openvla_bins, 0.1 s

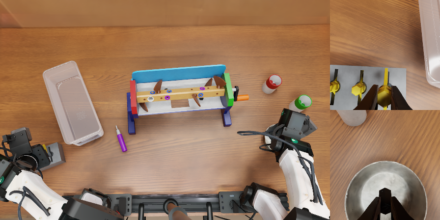R 424 92 849, 48 -2 88, 54 79 -28, 13. L -419 133 787, -21 -22 95, 93 -35 12, 13. Camera 917, 1 -33 -94

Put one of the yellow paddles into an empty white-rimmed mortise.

127 129 130 128 127 128 16 130 126 126 129 130 128 0
